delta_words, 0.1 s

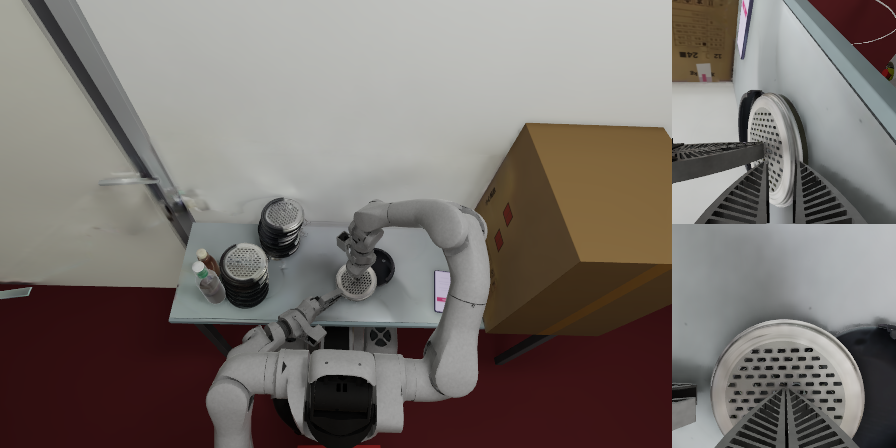R 106 1253 551, 0 100 1, 72 0 69, 0. L 39 1255 488, 69 39 61, -29 92 -26, 23. Camera 1295, 2 85 53, 100 -3 0

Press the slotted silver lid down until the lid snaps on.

R right 1 down 3 near 1 tipaway 0 L right 0 open 1
